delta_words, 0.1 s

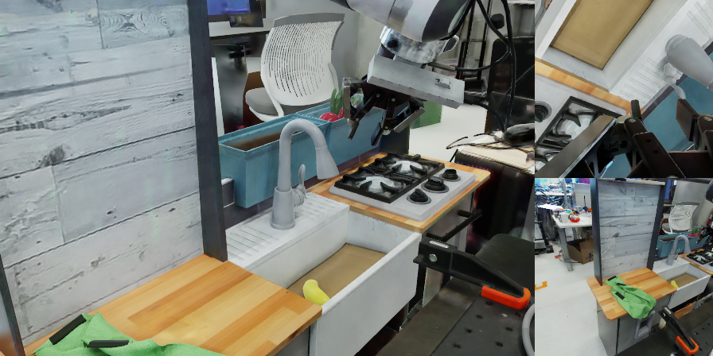R 164 249 806, -25 91 34, -96 -27 0, 35. Camera 445, 0 38 93, 100 0 0

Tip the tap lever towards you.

R left 21 down 14 away 35 tipnear 1 cw 5 tipleft 4 open 1
